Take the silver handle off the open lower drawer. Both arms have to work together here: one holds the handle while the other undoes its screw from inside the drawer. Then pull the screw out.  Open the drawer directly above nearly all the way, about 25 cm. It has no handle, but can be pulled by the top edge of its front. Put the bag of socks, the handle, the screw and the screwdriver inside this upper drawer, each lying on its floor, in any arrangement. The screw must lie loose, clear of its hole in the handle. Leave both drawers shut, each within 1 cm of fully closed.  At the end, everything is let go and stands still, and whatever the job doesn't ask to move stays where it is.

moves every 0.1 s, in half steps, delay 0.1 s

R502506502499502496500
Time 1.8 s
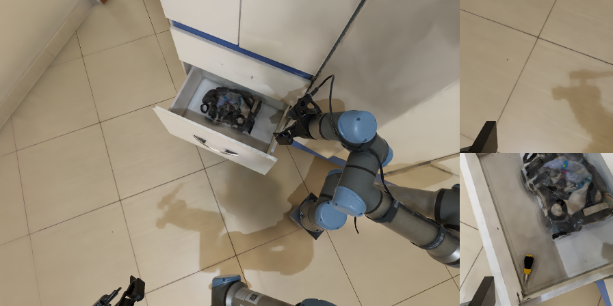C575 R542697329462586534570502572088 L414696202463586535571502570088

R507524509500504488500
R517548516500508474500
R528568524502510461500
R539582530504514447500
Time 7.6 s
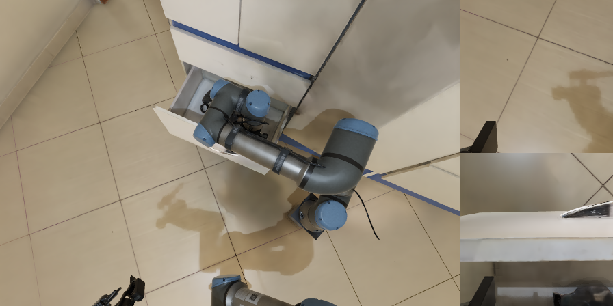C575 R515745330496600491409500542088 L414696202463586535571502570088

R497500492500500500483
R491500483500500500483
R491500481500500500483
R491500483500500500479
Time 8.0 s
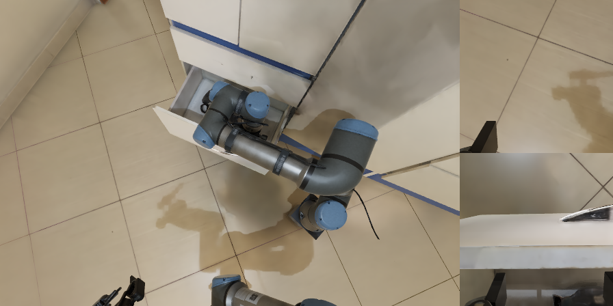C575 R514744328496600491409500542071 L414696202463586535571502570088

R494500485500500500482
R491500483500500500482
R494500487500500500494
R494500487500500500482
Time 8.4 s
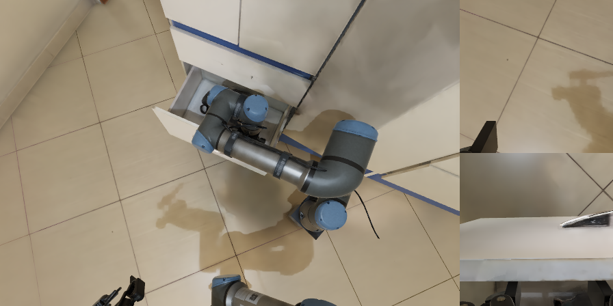C575 R513744325496600491409500542052 L414696202463586535571502570088

R494500489500500500482
R494500487500500500482
R494500489498500500495
R494500489
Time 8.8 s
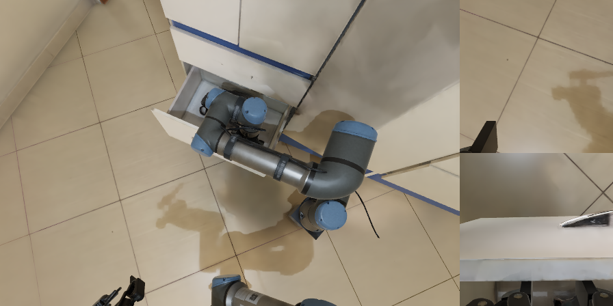C575 R512744323496600491409500542034 L414696202463586535571502570088

R496500490
R497500494
hold
hold
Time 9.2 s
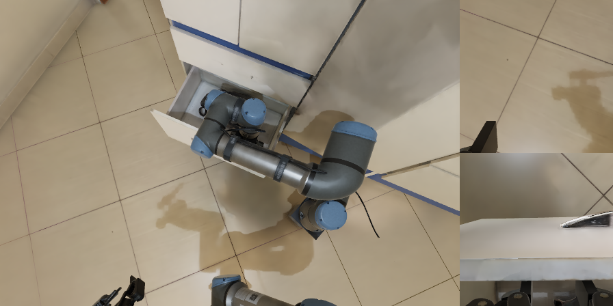C575 R512744322496599491409500542035 L414696202463586535571502570088

hold
R500500502
R501500504
R501500506
R503500508
R503502508
R503502506
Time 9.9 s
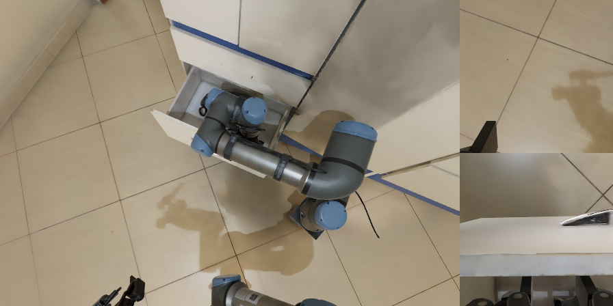C575 R512744323496599491409500542035 L414696202463586535571502570088

R501502506
R501500506
R503500508
R503502506
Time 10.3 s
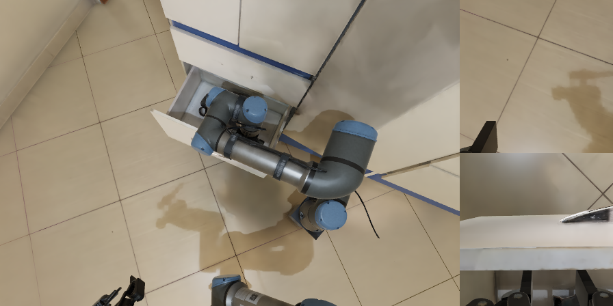C575 R513744324496599491409500542035 L414696202463586535571502570088

R503502506
R501502506
R503502508
R503502506
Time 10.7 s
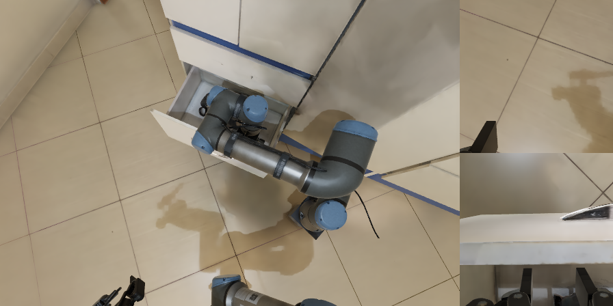C575 R513744325496599491409500542035 L414696202463586535571502570088

R503502504
hold
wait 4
R500502502500498500500
R500506502500494500500
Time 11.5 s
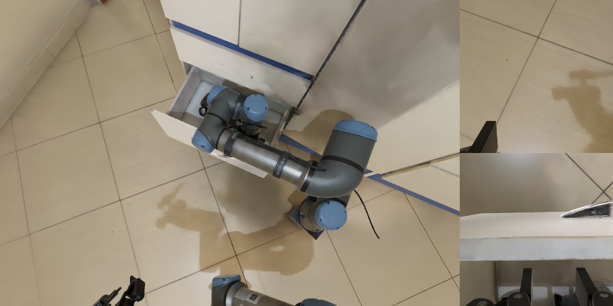C575 R513745326496599490409500542035 L414696202463586535571502570088

R499514504498488500500
R499524504494480501500
R499534506492474499500
R499540506490470500500
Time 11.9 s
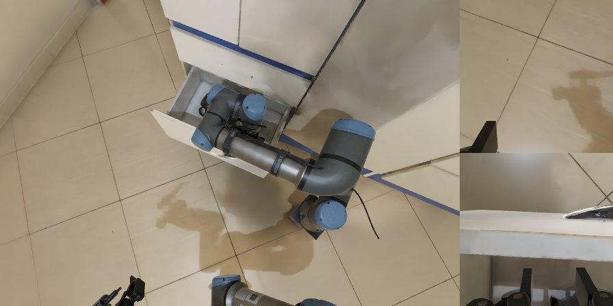C575 R513748326497599487405501532035 L414696202463586535571502570088

R499544508488466502500
R499550508486462504500
R502554510487458506500
R502558510485456506500
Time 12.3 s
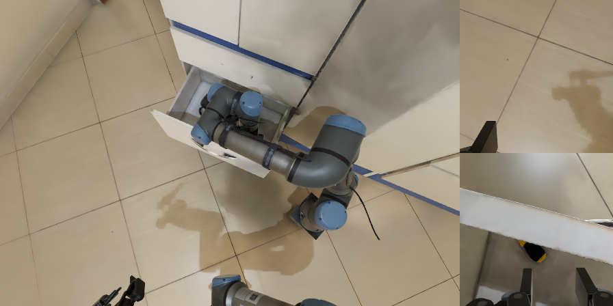C575 R513757328500598479400501509035 L414696202463586535571502570088

R506560509483456509500
R506562509481454511500
R507560509482454513500
R507562507482456513500
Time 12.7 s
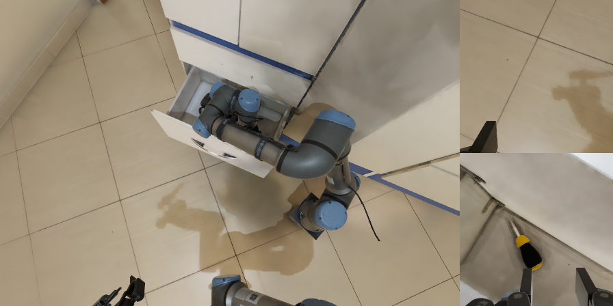C575 R515768330501595469402494480035 L414696202463586535571502570088

R507560507482458515500
R509558507482460517500
R509556507483462519500
R509552505485466519500
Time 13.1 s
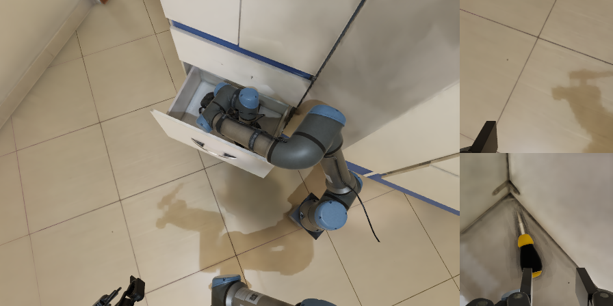C575 R517779331501591458412481456035 L414696202463586535571502570088

R509548503487468518500
R509540503489472518500
R509536503488476516500
R508528501490482512500
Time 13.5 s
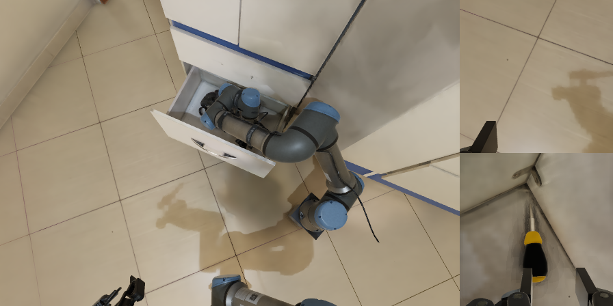C575 R518787332500587451424468443035 L414696202463586535571502570088

R506522501493486509500
R502512500497492507500
R500506500
hold
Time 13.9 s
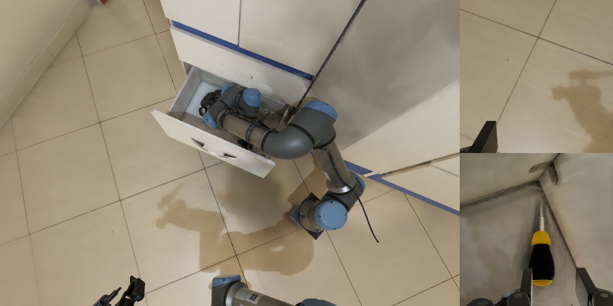C575 R519790332499586449429463439035 L414696202463586535571502570088

hold
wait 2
R500510498
R502518498
R501524496
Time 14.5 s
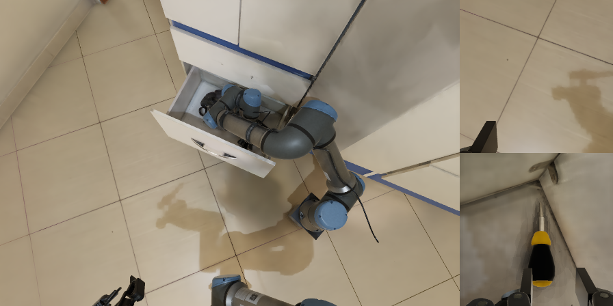C575 R519791332499586449430463440035 L414696202463586535571502570088

R501522496
R501520496
R502518498
R502516498
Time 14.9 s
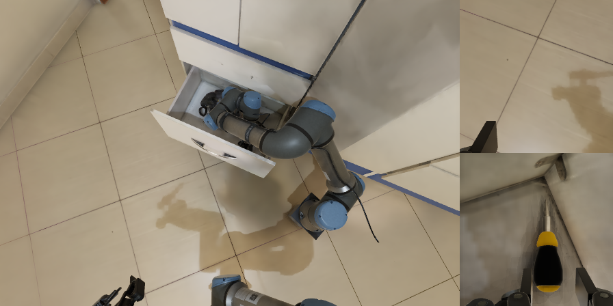C575 R519795331499586449430463440035 L414696202463586535571502570088

R502512498
R501510496
R499510494
R499510494
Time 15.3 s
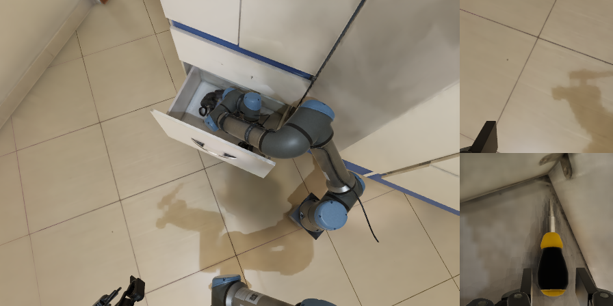C575 R520797331499586449430463440035 L414696202463586535571502570088

R499508494
R499508494
R499508494
R499506496
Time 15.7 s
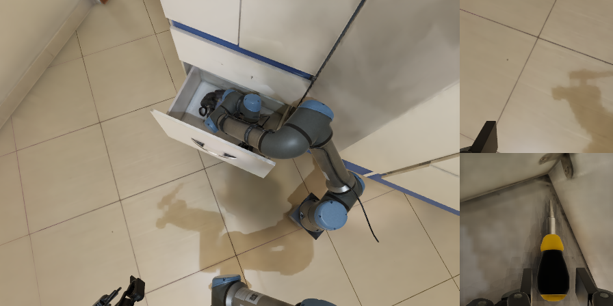C575 R519798330499586449430463440035 L414696202463586535571502570088

R500504498
R499504496
R499506496
R499506496
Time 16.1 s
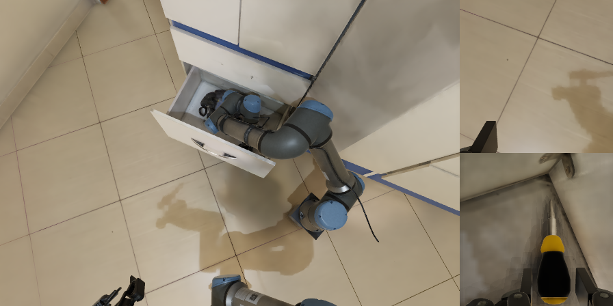C575 R520799329499586449430463440035 L414696202463586535571502570088

R500504498
R499504496
R499504496
R499504496
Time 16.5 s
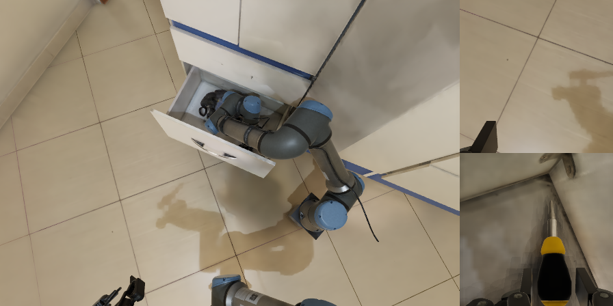C575 R519800329499586449430463440035 L414696202463586535571502570088

R500504498
R500504498
R499506496
R499504496
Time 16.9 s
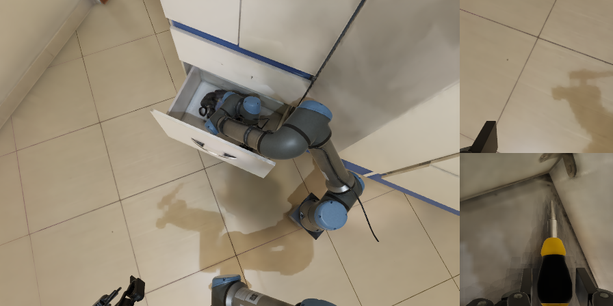C575 R519801328499586449430463440035 L414696202463586535571502570088

hold
R500498500500500498466
R500498500500500498466
R500500500500500500466
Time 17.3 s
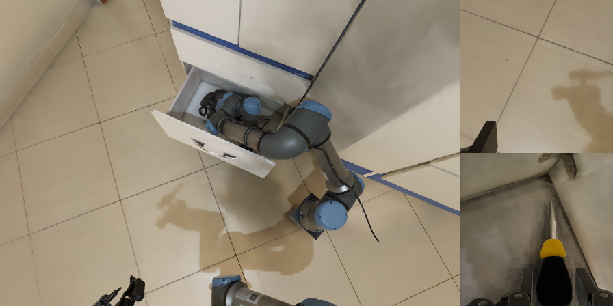C575 R519801328499586448429463440031 L414696202463586535571502570088

R500500502500500500472
R500500500500500500472
R500500502500500500472
hold
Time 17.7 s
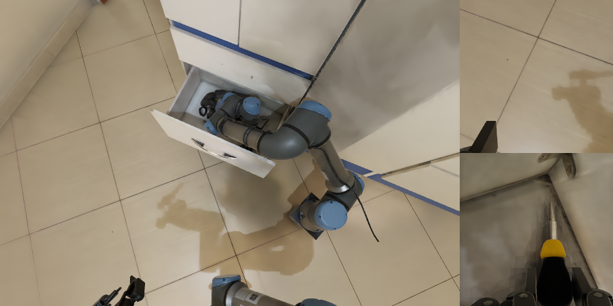C575 R519801328499586448429463440029 L414696202463586535571502570088

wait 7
R497492505504508499490
R494482511506516499490
R489482520510530496490
R486488525510536496490
R485494523509540494490
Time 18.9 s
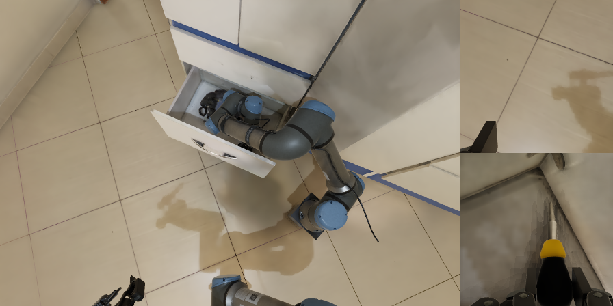C575 R518799330494588452422466447029 L414696202463586535571502570088

R489494522507540495490
R495496519507540495490
R497496519507540495490
R497496517508540497490
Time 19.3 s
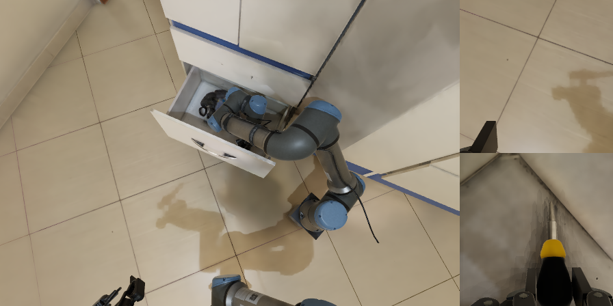C575 R516799334486590459410472468029 L414696202463586535571502570088

R495494519506542497490
R493494517506542501490
R491492518507540505490
R490492516509538509490
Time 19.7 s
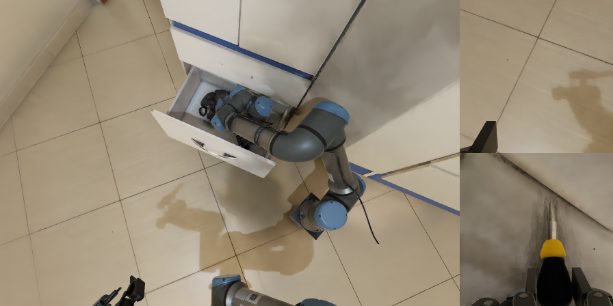C575 R515799338476592469404473494029 L414696202463586535571502570088

R488492516508538511490
R488494516506540511490
R488494516504540510490
R494496511501526506490
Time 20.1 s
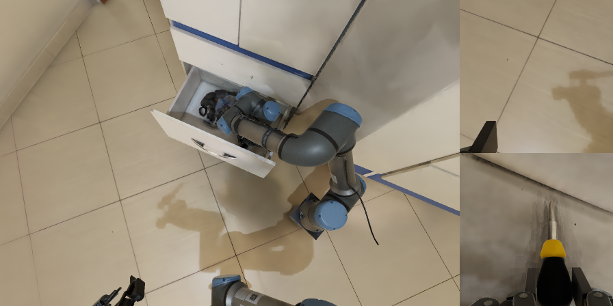C575 R513798341465591479406467514029 L414696202463586535571502570088

R495498509499524504490
R494500511497524505490
R493500509497526505490
R495502509497520505490
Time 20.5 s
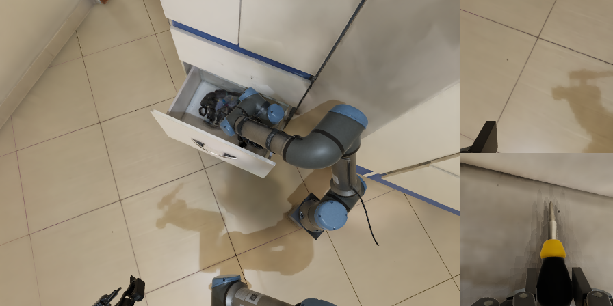C575 R512798343459590485412465531029 L414696202463586535571502570088

R497504505499516504490
R497506507498514502490
R497504505498512502490
R498502502498508502490
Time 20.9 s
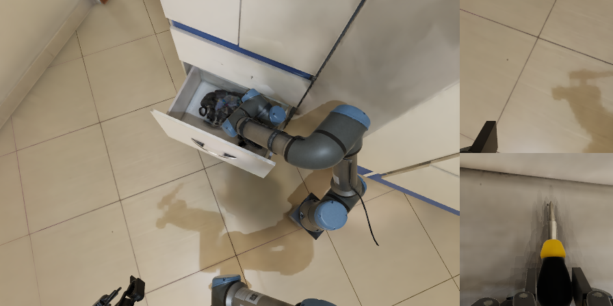C575 R511799344456589488416464540029 L414696202463586535571502570088

R500504500
R500504500
R500504500
R500506500
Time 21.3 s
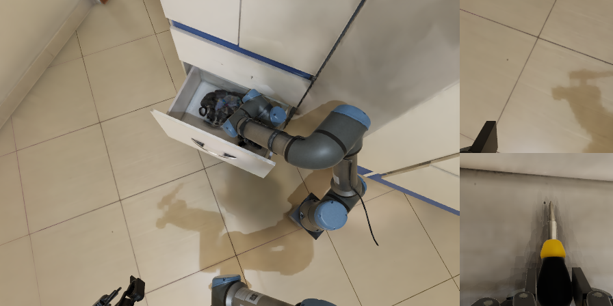C575 R511800345455588488417463541029 L414696202463586535571502570088

R500506498
R500508498
R502506498
R502504498
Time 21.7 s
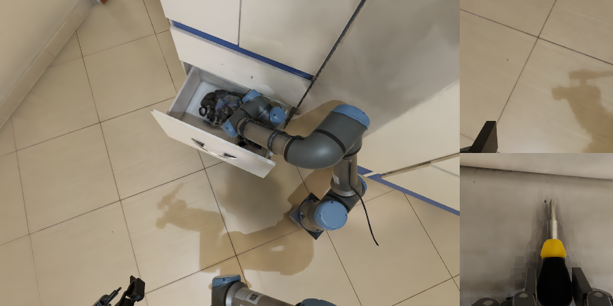C575 R511801345455588489417463541029 L414696202463586535571502570088

hold
R500502498500500500514
R500502498500500500510
R500500500500500500510
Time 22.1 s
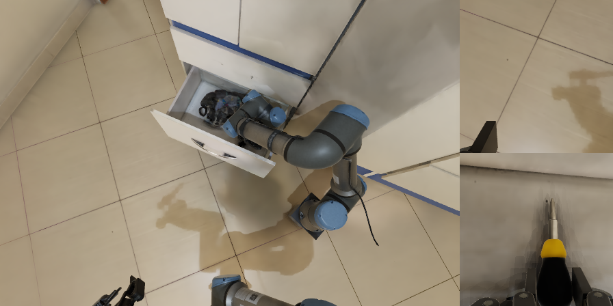C575 R511801345455588488417463542031 L414696202463586535571502570088

R500500500500500500505
hold
hold
hold
